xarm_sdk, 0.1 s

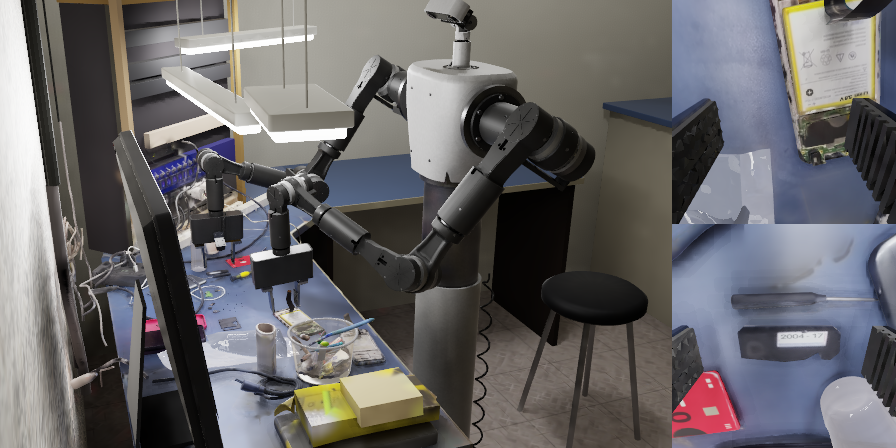R 587 -286 43, 0 0 -100, 100 -1 0, 74. L 501 93 71, -6 -8 -99, -100 -1 6, 56. Camera 942 1680 875, -32 -88 -34, -94 34 0
right.set_servo_cartesian([587.0, -285.9, 43.4, 179.8, -0.2, 89.7])
right.set_gripper_position(790)
left.set_servo_cartesian([500.6, 93.4, 71.0, 176.6, -4.6, -89.0])
left.set_gripper_position(594)

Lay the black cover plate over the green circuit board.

right.set_servo_cartesian([586.8, -285.9, 43.2, 179.8, -0.2, 89.7])
right.set_gripper_position(785)
left.set_servo_cartesian([535.0, 74.4, 102.0, 175.7, -7.4, -95.3])
